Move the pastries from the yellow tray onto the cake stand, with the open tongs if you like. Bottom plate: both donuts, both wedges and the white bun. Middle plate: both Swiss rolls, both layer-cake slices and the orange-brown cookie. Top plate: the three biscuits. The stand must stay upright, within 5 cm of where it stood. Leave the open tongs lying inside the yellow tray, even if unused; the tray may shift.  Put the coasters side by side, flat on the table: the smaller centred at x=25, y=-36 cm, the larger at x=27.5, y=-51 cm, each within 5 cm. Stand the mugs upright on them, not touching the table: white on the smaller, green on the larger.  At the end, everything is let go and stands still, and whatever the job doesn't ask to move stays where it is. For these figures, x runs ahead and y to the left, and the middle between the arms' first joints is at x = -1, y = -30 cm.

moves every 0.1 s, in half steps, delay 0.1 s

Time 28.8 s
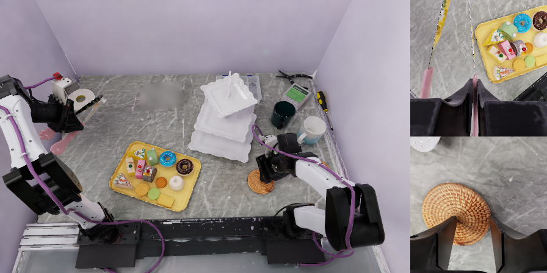C557 R564730351473589536590510543050 L409671365550572549581483444005

R496506500510542499500
R502506504508536497500
R504508504508534497500
R504508502510534497500
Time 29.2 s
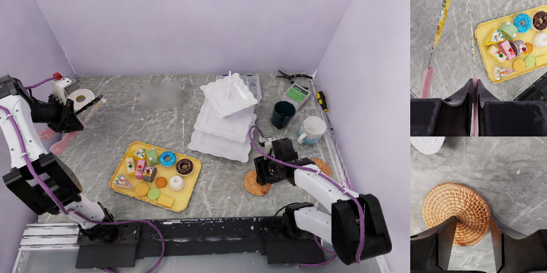C557 R561730350476588541594511532050 L409671365550572549581483444005

R506508502508530495500
R506508500508530495500
R506510500506530494500
R510510501506526494500
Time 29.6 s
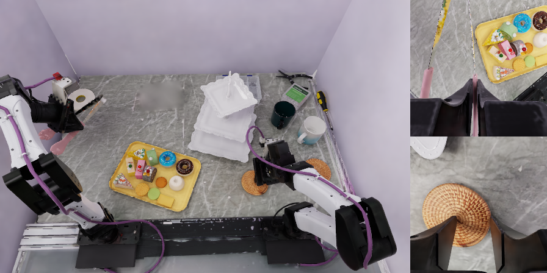C557 R559730349479586546596511525050 L409671365550572549581483444005

R514512501504522494500
R518516501502518494500
R518516501502514494500
R500500500500500500500
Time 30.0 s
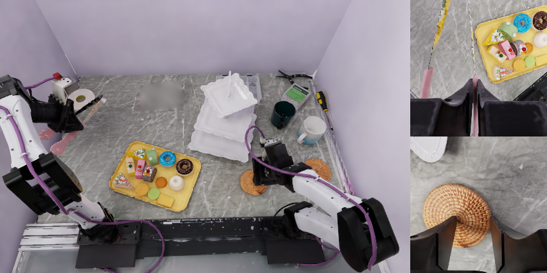C557 R559730349480586548597511520050 L409671365550572549581483444005

R500500500
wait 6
R498500498502506498500
R496500498502512498500
R490500495504518498500
R492502495506528498500
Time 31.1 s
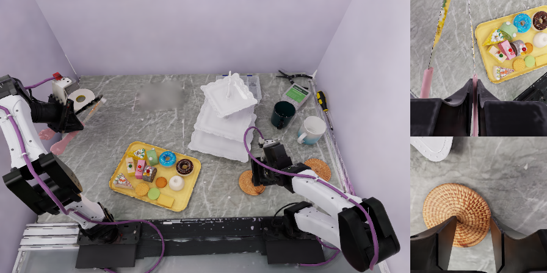C557 R557730349480586548597512520050 L409671365550572549581483444005

R492500495508532499500
R496500498510538499500
R498498502510540497500
R497498508510540497500
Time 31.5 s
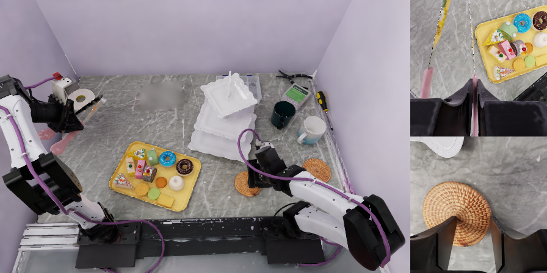C557 R553730347483585550598511514050 L409671365550572549581483444005

R495494514510540497500
R493486520512538499500
R491488519514536499500
R493490516514536499500
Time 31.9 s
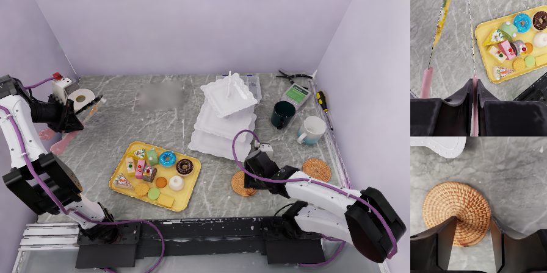C557 R550730346489584554599510504050 L409671365550572549581483444005

R493492514514534497500
R493492514514534497500
R493488516514532499500
R493488516514530499500
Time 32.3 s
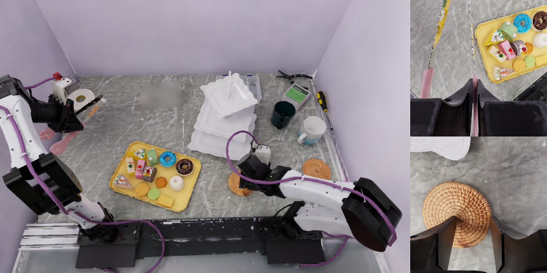C557 R547730346496582557599509495050 L409671365550572549581483444005

R497486514512528499500
R495488512512528497500
R495488514512526497500
R491488513514526497500
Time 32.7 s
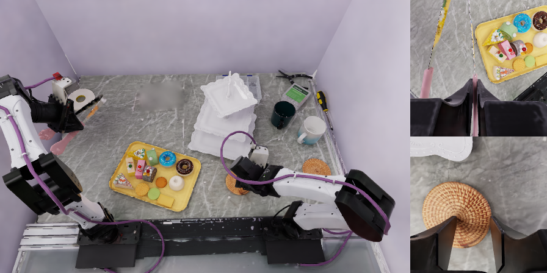C557 R545730346501581559599508487050 L409671365550572549581483444005

R491490515514524499500
R491488515514524499500
R491488515514524499500
R489488515514522499500
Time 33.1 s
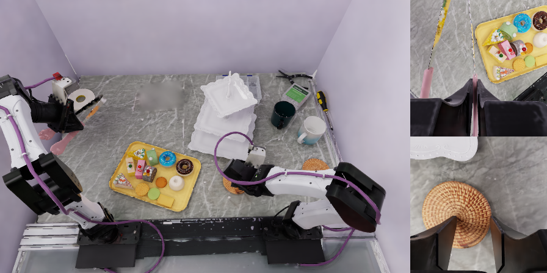C557 R543729347506579561598507481050 L409671365550572549581483444005

R489490517514522499500
R489488519514522499500
R487488519514522501500
R485490519516520501500
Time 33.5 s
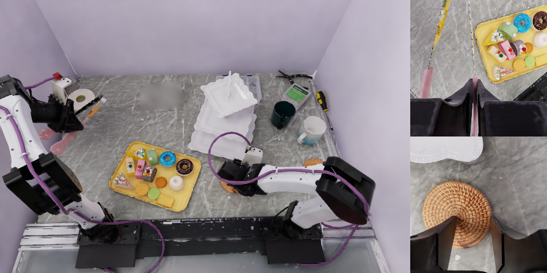C557 R540729347511577563597506475050 L409671365550572549581483444005

R483490517516520499500
R481490519516520499500
R479486519516520499500
R479488519516520501500
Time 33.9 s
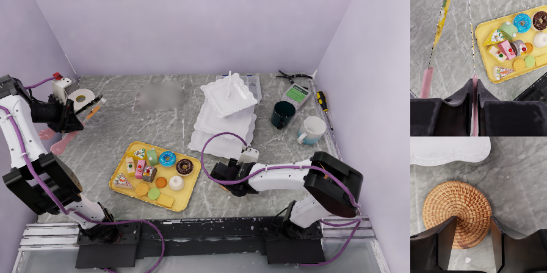C557 R537729349516575565595506470050 L409671365550572549581483444005

R478486521514520501500
R476486522516518501500
R474488524516518499500
R474488524518518499500
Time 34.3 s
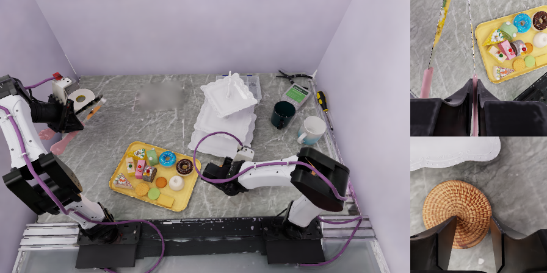C557 R533729350521573565593506464050 L409671365550572549581483444005

R474488524518518499500
R476488524516516499500
R478490523516516499500
R480490523516514499500
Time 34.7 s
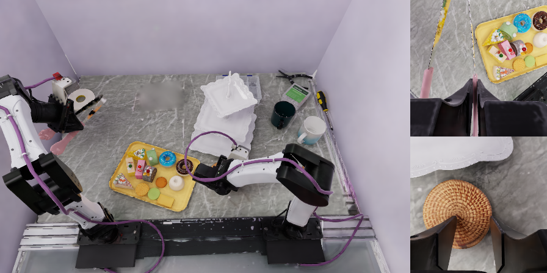C557 R529729352525570567591506460050 L409671365550572549581483444005

R482492521514512499500
R485492519514510499500
R484494521512508501500
R482494521512508501500
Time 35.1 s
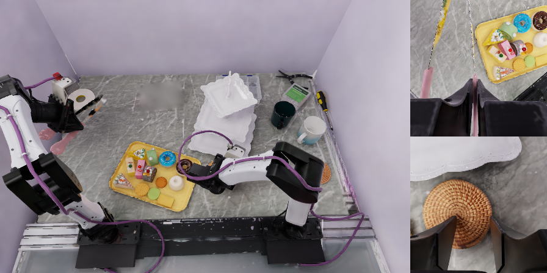C557 R526729353528568568590505457050 L409671365550572549581483444005

R485494519512508501500
R489494515510506501500
R493494512510506501500
R497496510508504501500
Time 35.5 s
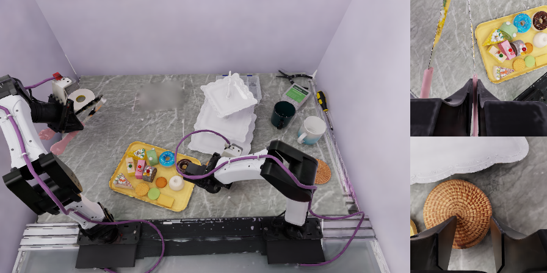C557 R524729355530567568589506455050 L409671365550572549581483444005

R497496510508504503500
R500500500500500500500
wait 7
R492466501500500502500
R484430505502500504500
R452400493510480499500
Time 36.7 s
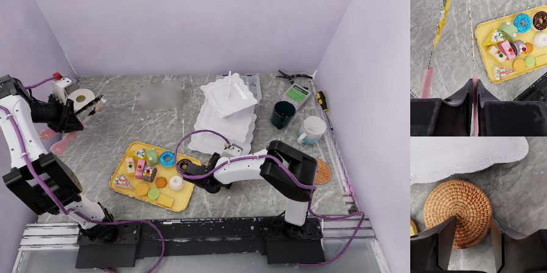C557 R524728355530567568589505455050 L409671365550572549581483444005

R427380479518460495500
R411402462529436488512
R411428460537424483512
R408444469543422485519
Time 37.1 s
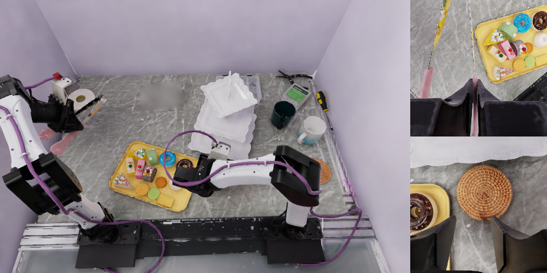C557 R511717349515564575596507475057 L409671365550572549581483444005

R399448479547424491511
R395442486546430501509
R389434488545434511500
R396440491541440515500
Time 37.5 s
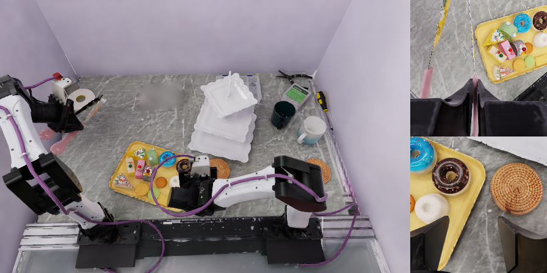C557 R498717341487554583599500516073 L409671365550572549581483444005

R400446493539446517500
R418460502533460518500
R431476509525470520500
R449496512517482517500
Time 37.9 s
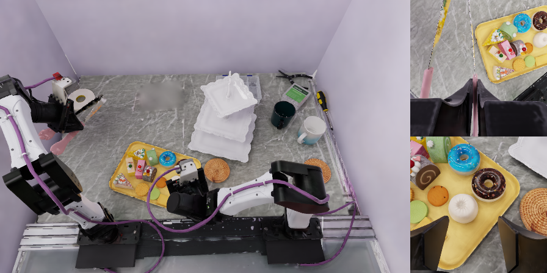C557 R486715339463541583591499541073 L409671365550572549581483444005

R465508514511490517500
R475496514507496517500
R483484513505498516500
R489476513503500514500
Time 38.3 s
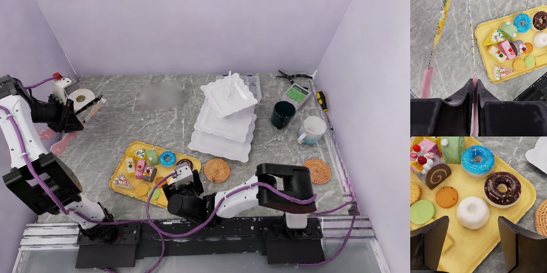C557 R482719339457537582588499547073 L409671365550572549581483444005

R493476514503502512500
R497480512501502510500
R497482512501502508500
R499484510501502508500
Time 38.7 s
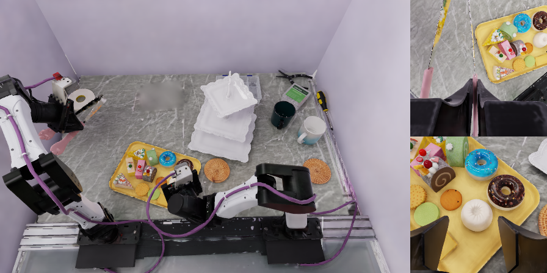C557 R481718340455536582588501548073 L409671365550572549581483444005

R499484508502502506500
R500486504
R498486502
R498488500
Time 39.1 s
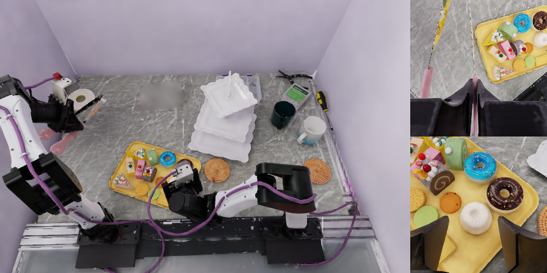C557 R481717341455534582588503547073 L409671365550572549581483444005

R500492500
hold
hold
hold
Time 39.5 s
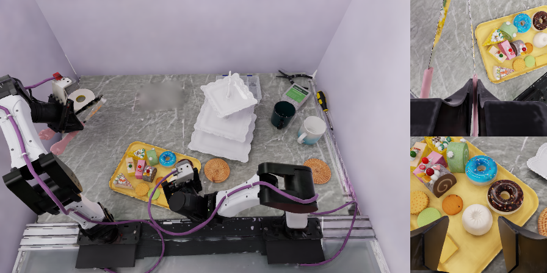C557 R480716341454534582588504547073 L409671365550572549581483444005

hold
R495518508500508504500
R491534515501514508500
R487548519501514508500
R482558521500512504500
R489552519500510500500
R493542516500506500500
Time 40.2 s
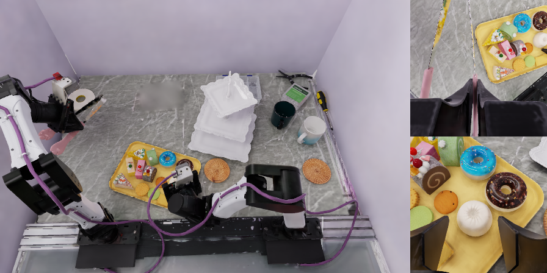C557 R480723342458535584590502545073 L409671365550572549581483444005

R493526510
R493516508
R494512506
R496512504
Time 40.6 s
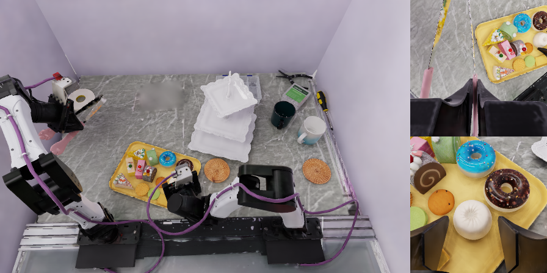C557 R480726343458535584590502544073 L409671365550572549581483444005

R496512504
R498514504
R498512504
R496504504
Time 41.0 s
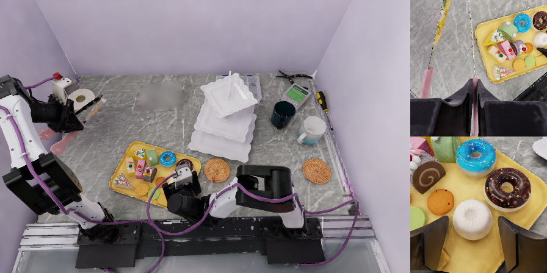C557 R480727343459535584590502543073 L409671365550572549581483444005

R494496504
R496496502
hold
hold
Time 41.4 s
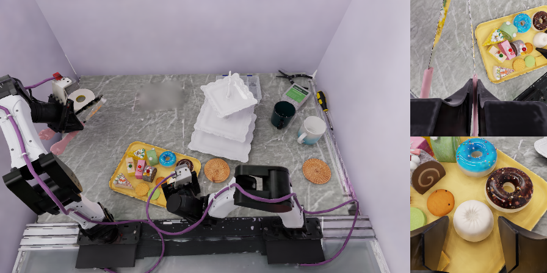C557 R479728344459535584590502543073 L409671365550572549581483444005

hold
R500498500502502500460
R500498500500502500460
R500498500500502500460
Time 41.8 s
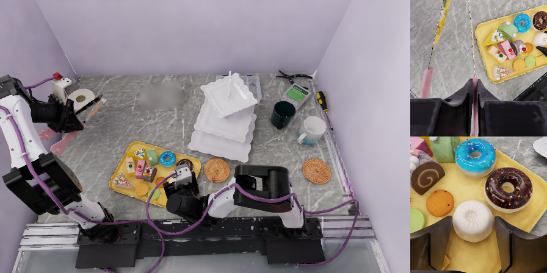C557 R480728344459534585591503542058 L409671365550572549581483444005

R502500500500500500460
R502502498500500498460
R504502498500500498460
hold
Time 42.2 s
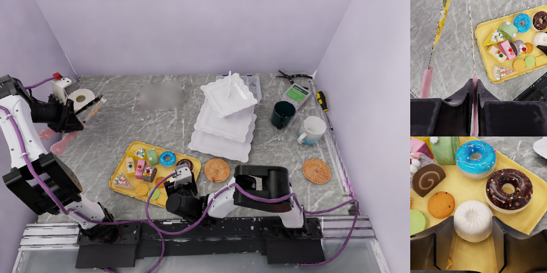C557 R479727344460534585591504542054 L409671365550572549581483444005

R504502500
R504468498
R504432496500500500490
R525392510502512502490
R544356525503526508490
R587384550507552509490
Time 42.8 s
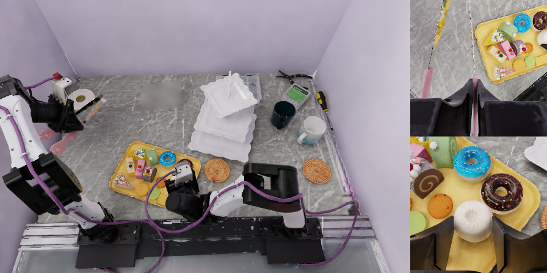C557 R481720344462534586592502540054 L409671365550572549581483444005

R627436569508572501490
R649496579509580489490
R655526573507578480490
R640518564509570483490
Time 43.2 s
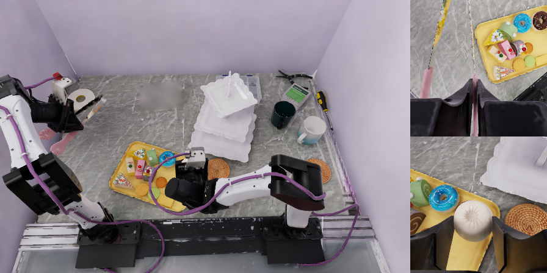C557 R494708354489530595599507510054 L409671365550572549581483444005

R628510555509564485490
R620514561509554487490
R617522571507546486490
R594524561505530488490
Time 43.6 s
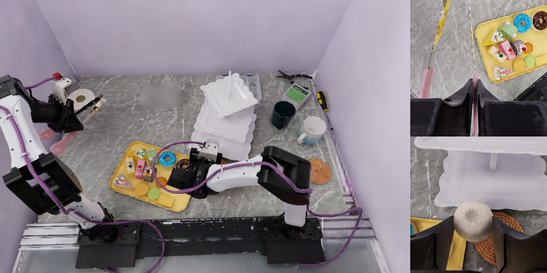C557 R510711365520528594597504478054 L409671365550572549581483444005

R563522549503516490490
R528518530503504492490
R502510524504498494490
R499506516502498494490
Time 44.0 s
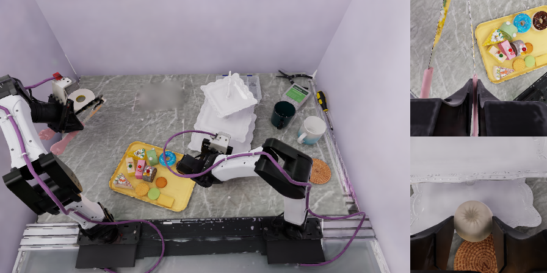C557 R520714374531527591594503467054 L409671365550572549581483444005

R505508508501498492490
R512510501499498490490
R514510497499498490490
R516512495499498488490
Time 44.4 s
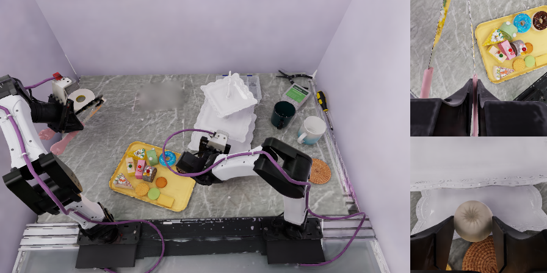C557 R518713376529526592595506468054 L409671365550572549581483444005

R516510495499500490490
R516516503499500490490
R515520515498500494490
R516530527
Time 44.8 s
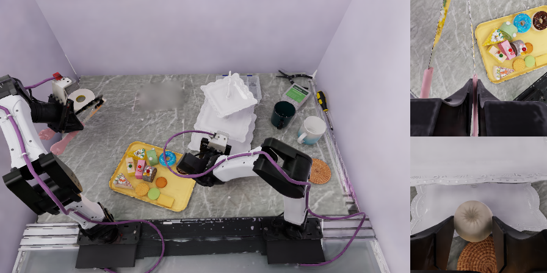C557 R519715375530526592595502469054 L409671365550572549581483444005

R516536535
R506534534
R496532532
R488528525500496506490
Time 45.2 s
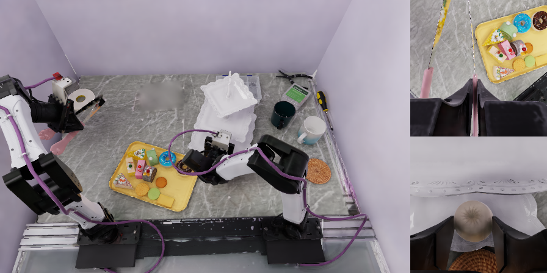C557 R524720380533524591594498466054 L409671365550572549581483444005

R485526519499494508490
R485520511498494506490
R486516505496494506490
R486510503496494506490
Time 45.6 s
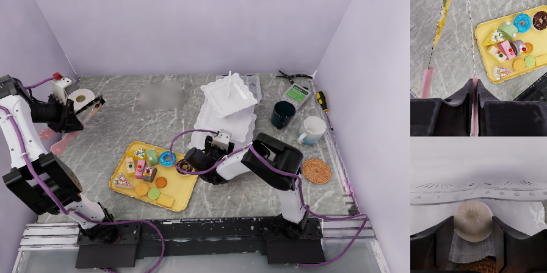C557 R524722383534522591594499466054 L409671365550572549581483444005

R486510501496494506490
R486510501496494506490
R486510501496494506490
R490510499496494504517
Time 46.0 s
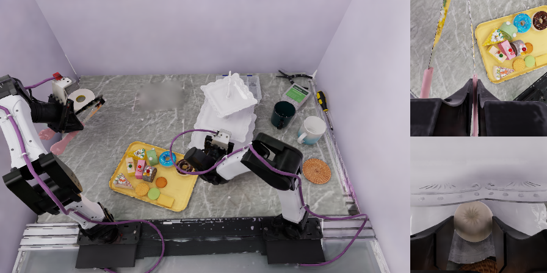C557 R523722383533523592594500466054 L409671365550572549581483444005

R492508499496496504517
R496506500498498502516
hold
hold
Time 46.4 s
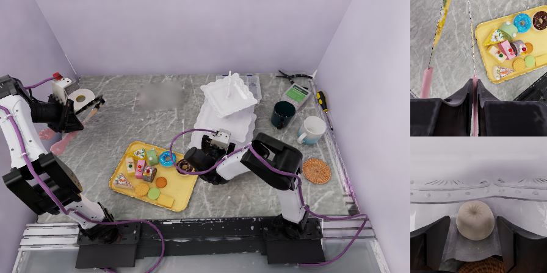C557 R522723383530525592595501468070 L409671365550572549581483444005

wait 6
R494478502502500504500
R486456505504500506500
R478444496505500508500
R467432488509500513500
